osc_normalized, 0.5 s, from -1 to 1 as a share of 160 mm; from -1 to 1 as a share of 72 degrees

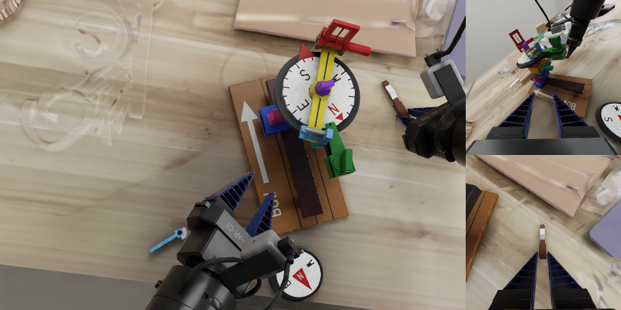R 369 -135 13, 42 30 -86, 56 -83 -1, 21. L 214 106 124, 83 -45 -35, -56 -73 -40, 41. Camera 126 220 847, 17 -10 -98, 9 -99 12

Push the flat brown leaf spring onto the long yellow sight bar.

[-0.092, -0.067, 0.251, -0.008, 0.004, 0.021, 0.57, 0.000, 0.000, 0.000, 0.000, 0.000, 0.000, 0.22]
